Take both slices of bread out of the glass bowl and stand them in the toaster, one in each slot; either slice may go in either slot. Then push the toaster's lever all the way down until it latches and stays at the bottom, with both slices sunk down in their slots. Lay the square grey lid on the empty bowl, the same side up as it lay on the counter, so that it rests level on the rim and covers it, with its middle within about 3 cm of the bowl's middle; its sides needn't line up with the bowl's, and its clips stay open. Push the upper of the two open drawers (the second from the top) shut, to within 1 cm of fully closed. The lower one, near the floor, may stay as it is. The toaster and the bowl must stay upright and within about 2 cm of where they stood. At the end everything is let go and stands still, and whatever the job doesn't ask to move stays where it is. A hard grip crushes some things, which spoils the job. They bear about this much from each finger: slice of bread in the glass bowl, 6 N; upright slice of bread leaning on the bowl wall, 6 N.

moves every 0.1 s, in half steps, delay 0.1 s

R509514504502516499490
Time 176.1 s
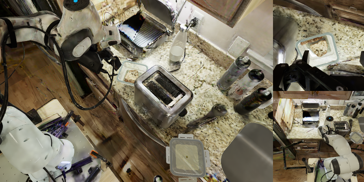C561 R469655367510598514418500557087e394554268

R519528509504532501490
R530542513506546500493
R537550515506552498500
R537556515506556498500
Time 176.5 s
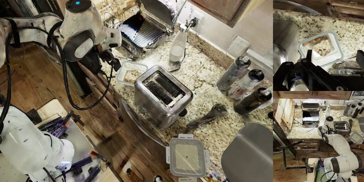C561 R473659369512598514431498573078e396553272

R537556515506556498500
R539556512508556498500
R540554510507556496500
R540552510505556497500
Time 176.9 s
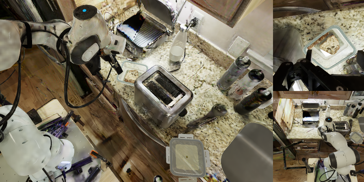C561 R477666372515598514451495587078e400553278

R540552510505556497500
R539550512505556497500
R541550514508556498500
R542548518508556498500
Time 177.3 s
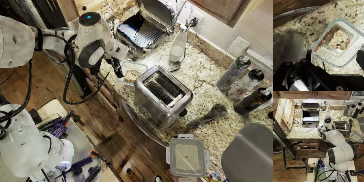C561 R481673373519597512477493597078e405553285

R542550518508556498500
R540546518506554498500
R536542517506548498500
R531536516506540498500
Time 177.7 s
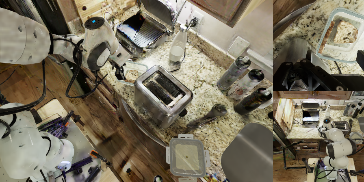C561 R486680375523597508506490599078e412554292

R522524513506526498500
R520520511506522498500
R517516508504520499500
R517516508503520497500
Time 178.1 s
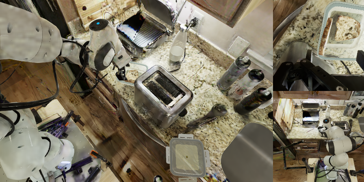C561 R489683376523597507518488598078e417554295

R517516508503520497500
R517518508504520499500
R516516506504518499500
R514512505504512499500
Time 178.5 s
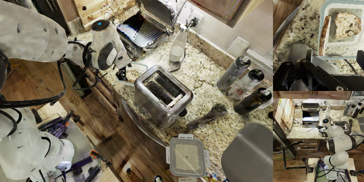C561 R490686377524597506526488596078e419555296

R511508503503508497500
R507504502
R506502500
R504500501
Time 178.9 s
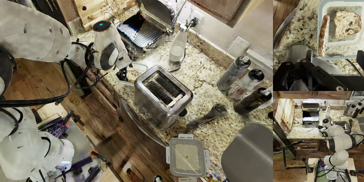C561 R491686377524597506529487595078e421555297

R504500501
hold
hold
hold
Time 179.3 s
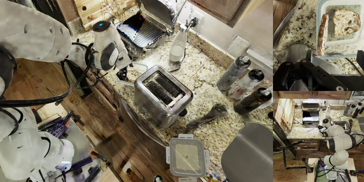C561 R491686378525597506529486595078e421555297

hold
hold
hold
R506520498
R512542499
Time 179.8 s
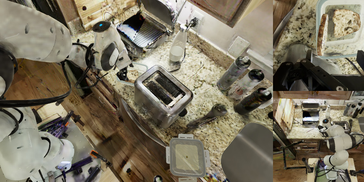C561 R492686378526596507529486595078e422556297

R518560499500498500500
R523572500
R524564504
R524554506
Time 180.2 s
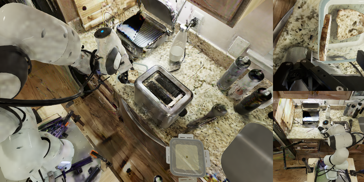C561 R493696377526596507528486595078e428558300

R519532509501500502460
R515516508500500500460
R512504507500500500460
R509498504499500498460
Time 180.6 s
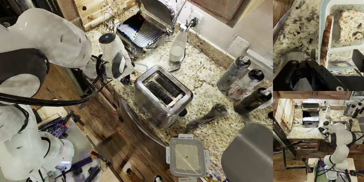C561 R494700378525597507528486595052e433560302

R509496502498500499460
R508498500498500499463
R506498500498500499473
R504500499498500501482
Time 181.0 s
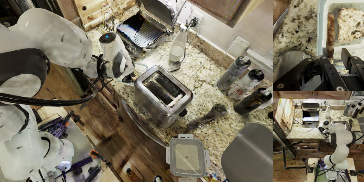C561 R495699378526596507528485595016e433560302

R500502500498500501491
hold
hold
hold
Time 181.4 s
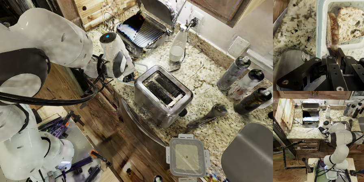C561 R496699378526596507528485595011e433560302

hold
hold
hold
hold
R499468496
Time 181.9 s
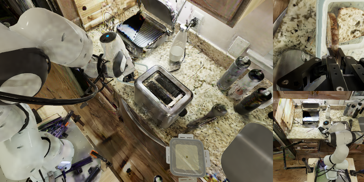C561 R496699378526596507528486595011e432560302

R498434494
R498402494
R498376492
R496364486
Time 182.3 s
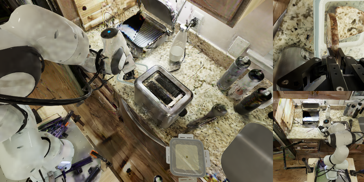C561 R496689379524597506529487595011e426558299

R495364481
R495400481
R493438483
R492472488
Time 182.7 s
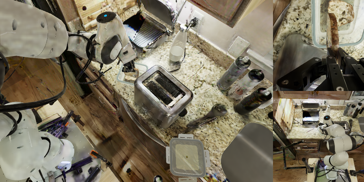C561 R496675378525597506529486595011e418555295

R491490490
R492496492
R492496492
R494494493
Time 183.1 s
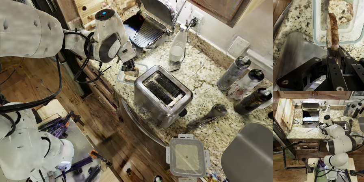C561 R496675378525597506528487595011e416554294

R496492493
R498492494
R501494496
R503498497
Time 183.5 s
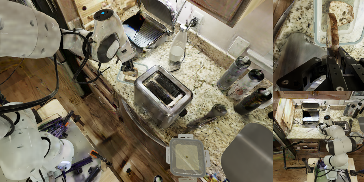C561 R495674377525597506528487595011e414554293

hold
R502502501
R503502503
R502502506
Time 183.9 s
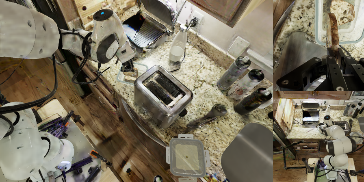C561 R495674376525596506528486595011e414554293

R502502506
R502502506
R502502506
R503502505
R503502505
R503502503
R503502503
R501502502
R501502502
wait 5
R502464508496516501500
R502430516493532504500
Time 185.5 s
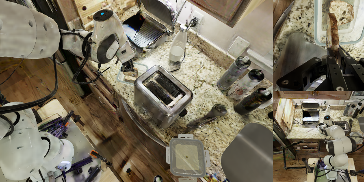C561 R495674377525596507528486595011e414554293

R499400521489546507500
R496382524486554508500
R494374522486558508500
R493376521486558508500
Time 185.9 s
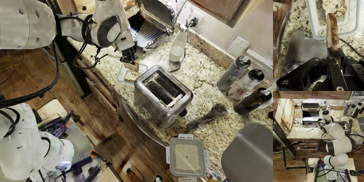C561 R497659381523597497549491587011e414554294

R517386502486556510500
R542400487486556510500
R564440468490542509500
R579474456492528508500
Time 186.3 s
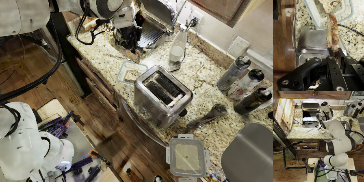C561 R502642379518597487570497571011e417555295

R584500444493516506500
R562506452493510504500
R559506451492504502500
R561502448494502500500
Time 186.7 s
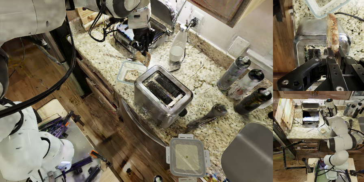C561 R512643374515598486574498567011e422556296

R571502439494500500500
R559500449494500500500
R562502446
R566506445495498497500
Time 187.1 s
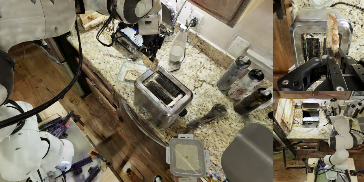C561 R521644366513598485575500566011e425556295

R567506442495498497500
R571510433495498497500
R574510428495498497500
R562510438495498497500
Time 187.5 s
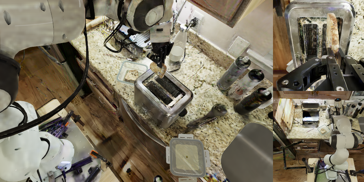C561 R531645357513598485575500566011e428557295

R559522441495498497500
R553532444495498497500
R540548458495496497500
R527560470495496497500
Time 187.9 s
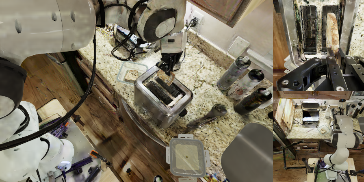C561 R538650350513598485575500566011e432558295

R513568480495498497500
R503570487495498495500
R499564488495498495500
R496556486495500495500
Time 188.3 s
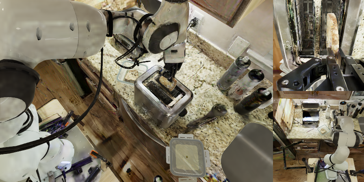C561 R539660350513598485574500568011e435559295

R496546486495502495500
R498528486495502495500
R498524486495502495500
R499520488495502495500
